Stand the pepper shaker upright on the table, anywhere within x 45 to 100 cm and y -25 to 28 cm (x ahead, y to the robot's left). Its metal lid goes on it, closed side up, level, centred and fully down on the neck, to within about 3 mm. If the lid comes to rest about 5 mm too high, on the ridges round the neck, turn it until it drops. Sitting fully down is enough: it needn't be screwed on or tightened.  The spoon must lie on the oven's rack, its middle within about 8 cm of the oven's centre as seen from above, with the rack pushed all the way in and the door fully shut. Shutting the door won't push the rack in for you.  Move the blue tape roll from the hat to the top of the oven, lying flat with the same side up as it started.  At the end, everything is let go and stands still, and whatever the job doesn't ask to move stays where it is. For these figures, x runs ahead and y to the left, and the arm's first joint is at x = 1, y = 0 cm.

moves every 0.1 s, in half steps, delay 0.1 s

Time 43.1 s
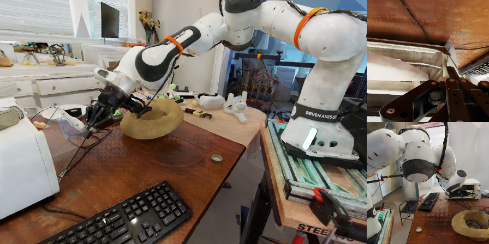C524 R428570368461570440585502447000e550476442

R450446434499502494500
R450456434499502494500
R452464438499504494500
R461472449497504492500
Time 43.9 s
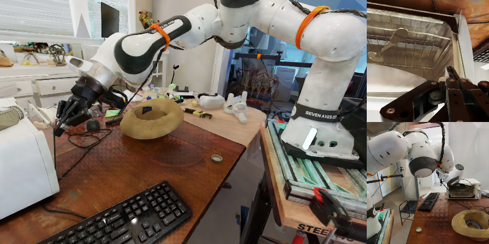C524 R417562355461570440585503448000e542475431

R478496471497504492500
R484498477497504492500
R484498477497504492500
R484500477496504493500
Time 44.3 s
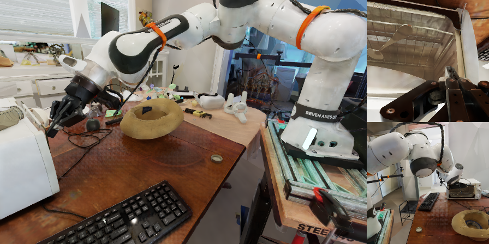C524 R415562352461570441585503448000e541475428

R484500477496504493500
R486500481497504492500
R491500485497504492500
R493500488497504492500
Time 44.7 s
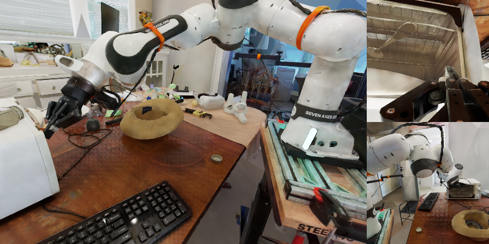C524 R413562351461570440585503448000e540476427

R493498488499504494500
R493498488499504494500
R493498488499504494500
R494498487497502495500
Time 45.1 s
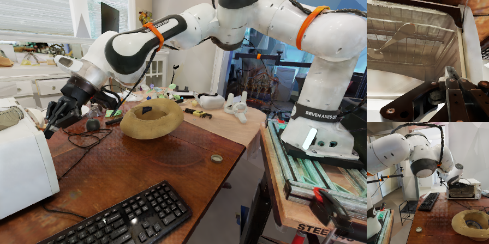C524 R413562351461571440585502447000e540476427

R494496487
R493496485
R494496487
R493496485
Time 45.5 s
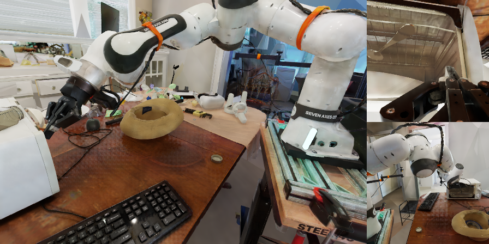C524 R413562351462571440585501447000e539476426

R493496485
R493496485
R508482509
R523468530496500500500
R524466532
R509428537489494505500
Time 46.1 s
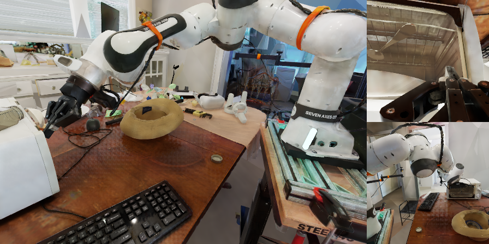C524 R413561352462570440585500447000e540476427

R496396535484486508500
R482382528480482510514
R468384524479480511512
R467416518483484511526
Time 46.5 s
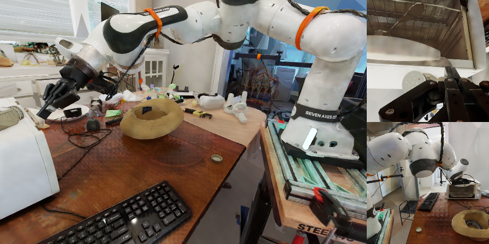C524 R410547356462565434586500450007e542475431

R467444511486488508517
R475470506490490506532
R480484503490492504524
R487488501493492504515
